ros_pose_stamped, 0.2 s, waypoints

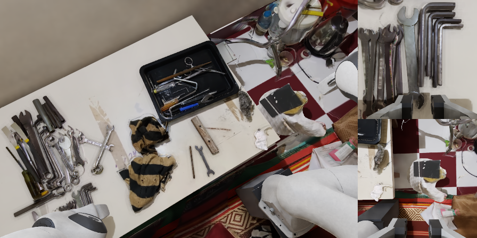R 219 -573 297, -1 1 -100, -6 -100 0, 23. L 271 337 47, 0 -3 -100, -9 -100 3, 19. Camera 170 18 1015, 26 -15 -95, -50 -87 0
right_pose: {position: {x: 0.2193, y: -0.5727, z: 0.2974}, orientation: {x: -1.000, y: 0.028, z: 0.007, w: 0.002}}
right_gripper: {position: 0.0229}
left_pose: {position: {x: 0.2714, y: 0.3367, z: 0.0465}, orientation: {x: 0.999, y: -0.043, z: 0.001, w: 0.015}}
left_gripper: {position: 0.0188}

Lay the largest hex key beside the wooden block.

right_pose: {position: {x: 0.2184, y: -0.5725, z: 0.2976}, orientation: {x: -1.000, y: 0.028, z: 0.005, w: 0.004}}
left_pose: {position: {x: 0.2796, y: 0.3363, z: 0.0290}, orientation: {x: 0.999, y: -0.050, z: -0.005, w: 0.020}}
left_gripper: {position: 0.0209}
